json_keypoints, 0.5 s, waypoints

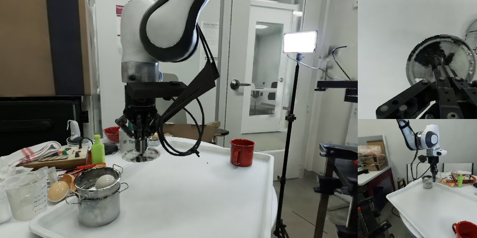R 642 33 138, 2 -1 -100, 56 83 0, 3. Camera 345 485 323, 38 -90 -20, -92 -39 1
{"arm": {"points": [638.8, 34.4, 258.4, 635.3, 23.6, 138.4, 648.0, 42.3, 138.5]}}

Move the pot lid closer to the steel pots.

{"arm": {"points": [623.5, 12.0, 194.2, 617.8, 6.1, 74.0, 626.8, 24.1, 74.4]}}
